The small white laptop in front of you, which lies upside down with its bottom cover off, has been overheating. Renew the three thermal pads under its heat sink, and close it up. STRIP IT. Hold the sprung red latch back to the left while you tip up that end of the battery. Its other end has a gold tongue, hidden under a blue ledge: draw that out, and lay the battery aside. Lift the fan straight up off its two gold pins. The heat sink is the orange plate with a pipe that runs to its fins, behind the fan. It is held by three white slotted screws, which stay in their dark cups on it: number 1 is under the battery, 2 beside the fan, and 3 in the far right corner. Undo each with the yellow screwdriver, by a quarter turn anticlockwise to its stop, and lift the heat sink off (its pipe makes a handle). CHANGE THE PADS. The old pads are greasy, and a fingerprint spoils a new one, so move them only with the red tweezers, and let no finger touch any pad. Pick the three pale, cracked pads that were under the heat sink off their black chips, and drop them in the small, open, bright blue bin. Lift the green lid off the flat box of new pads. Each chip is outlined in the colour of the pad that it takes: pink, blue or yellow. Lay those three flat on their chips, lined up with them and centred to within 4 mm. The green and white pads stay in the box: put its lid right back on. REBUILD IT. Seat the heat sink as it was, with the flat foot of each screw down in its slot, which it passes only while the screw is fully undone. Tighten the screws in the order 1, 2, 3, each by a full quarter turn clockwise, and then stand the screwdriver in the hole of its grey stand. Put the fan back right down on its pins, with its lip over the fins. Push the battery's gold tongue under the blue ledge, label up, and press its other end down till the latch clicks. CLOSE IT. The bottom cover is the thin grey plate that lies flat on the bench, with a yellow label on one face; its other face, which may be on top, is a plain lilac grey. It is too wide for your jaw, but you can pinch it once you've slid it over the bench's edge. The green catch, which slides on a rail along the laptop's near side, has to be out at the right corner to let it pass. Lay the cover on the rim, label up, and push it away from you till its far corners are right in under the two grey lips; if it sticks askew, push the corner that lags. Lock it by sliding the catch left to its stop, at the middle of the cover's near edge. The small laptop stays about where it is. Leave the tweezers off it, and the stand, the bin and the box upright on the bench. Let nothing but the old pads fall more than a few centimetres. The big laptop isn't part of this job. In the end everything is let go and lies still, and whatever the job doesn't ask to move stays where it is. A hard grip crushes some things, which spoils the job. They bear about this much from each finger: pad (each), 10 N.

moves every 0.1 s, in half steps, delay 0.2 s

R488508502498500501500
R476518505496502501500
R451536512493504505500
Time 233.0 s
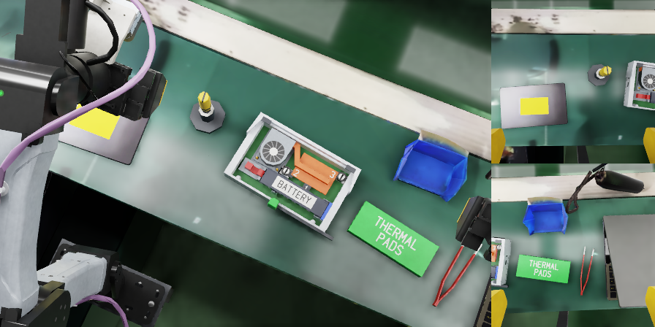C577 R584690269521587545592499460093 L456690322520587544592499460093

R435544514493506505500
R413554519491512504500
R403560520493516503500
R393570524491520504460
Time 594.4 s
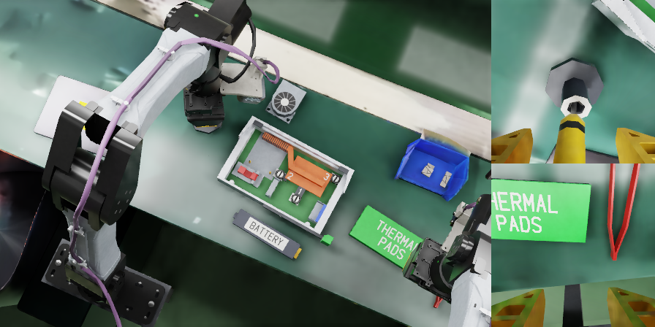C577 R572744256500600500587500451039 L481747332497600496507497400054

L505436490499492503511
L513450489499484503511
L538462494499462503506
L562468500498444501500
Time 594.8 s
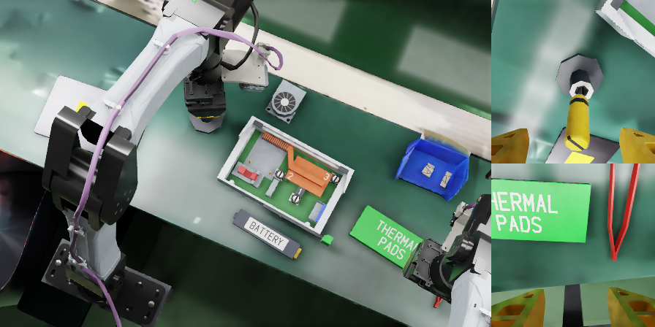C577 R572744256500600500587500451039 L482738333498600498509498400064

L588474505498424501500
L598484503496410501500
L597486501494404502500
L592484499494404502500
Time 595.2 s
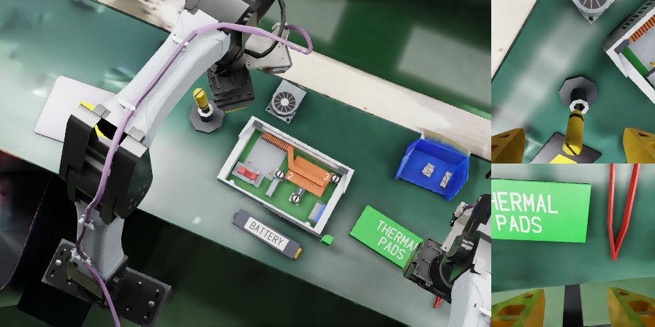C577 R572744256500600500587500451039 L495734336500600500535500406065

L578492496494410502500
L568500493493414503500
L549522488493428503500
L537538490493442505500
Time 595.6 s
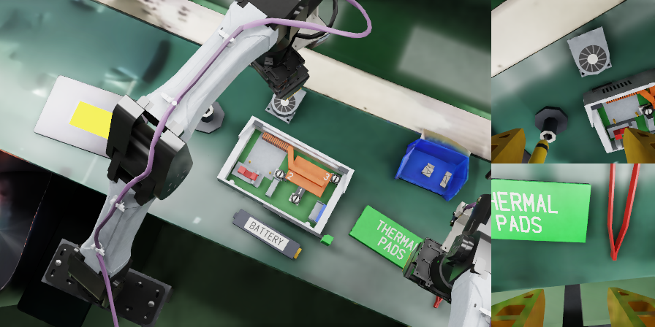C577 R572744256500600500587500451039 L511732338502600502569500428065

L518554486493460505500
L512564493495472504500
L510574498497482503500
L516566507503488497500
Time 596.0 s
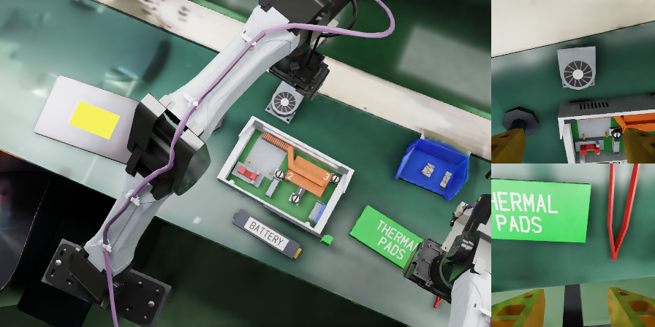C577 R572744256500600500587500451039 L514739336499600498583500444065

L519558510506494493500
L519552510508496493500
L522534513510496492500
L523524515509496490500
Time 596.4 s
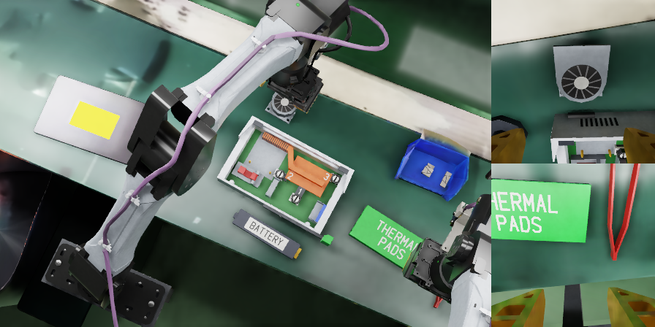C577 R572744256500600500587500451039 L514750335496600495585501447065

L520514514510496492500
L516512509508498493500
L513504506507498495500
L513496506507498495500
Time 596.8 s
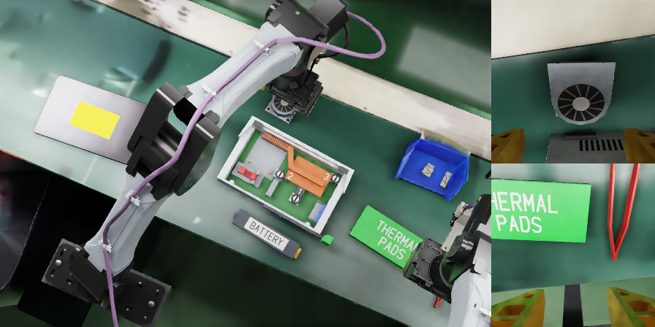C577 R572744256500600500587500451039 L515756336498600496585500448065

L513490506507498495500
L512490504505498496500
L510490503
L509490501
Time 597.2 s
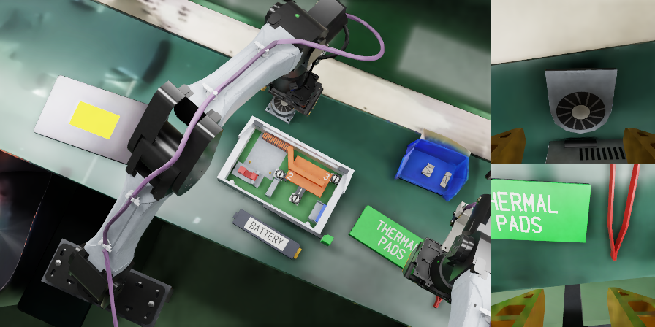C577 R572744256500600500587500451039 L515757336498600497585500448065

L509490501
L507490502
L503490503
L501490504
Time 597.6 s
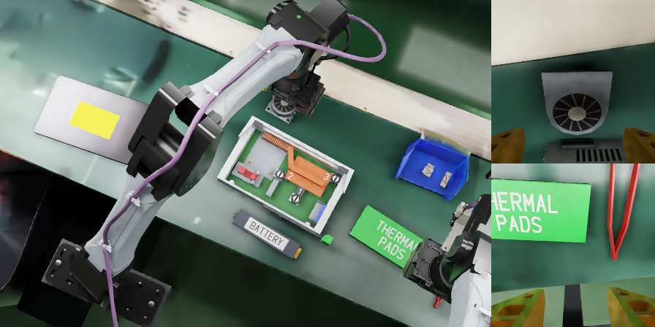C577 R572744256500600500587500451039 L516757336499600498585500448065

L501490504
L501490504
L501490504
L501492504
L501492504
L501492504
L501494502
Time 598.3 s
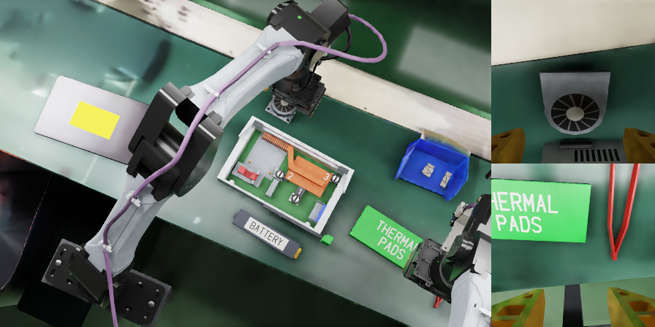C577 R572744256500600500587500451039 L516757336499600498586500448065

L499496503
hold
hold
hold
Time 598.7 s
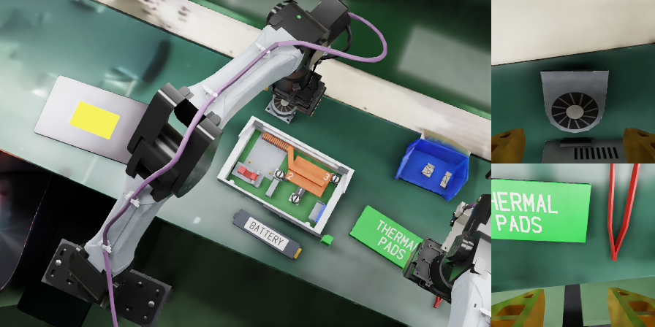C577 R572744256500600500587500451039 L516756336500600499586500448065

hold
L501512502
L502524499
L502532499
L500538496
L497538493
L497538493
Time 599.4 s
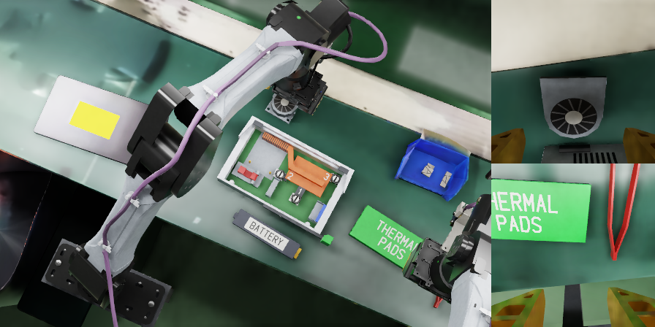C577 R572744256500600500587500451039 L517758337501600500586499448065

L497538493
L495538491
L495540491
L494542490
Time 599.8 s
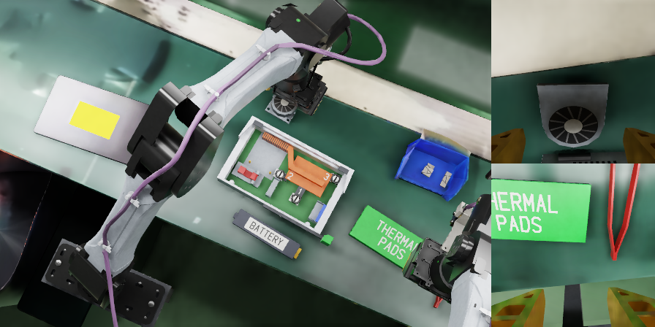C577 R572744256500600500587500451039 L517759338502600501586499448065

L494536490
L493536488496500506500
L491534488496500506500
L491532488496500506500
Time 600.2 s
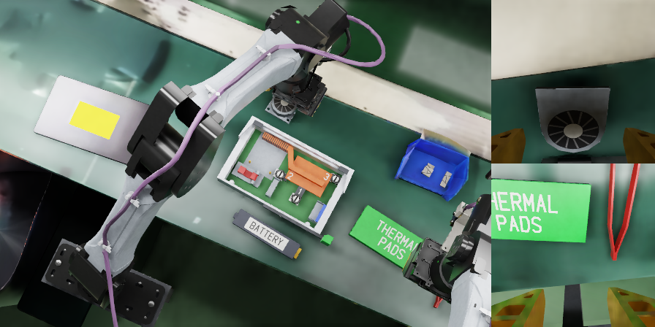C577 R572744256500600500587500451039 L517760338502600501586499448065

L494528490496500506500
L494526490496500506500
L494524490495500504500
L495522491
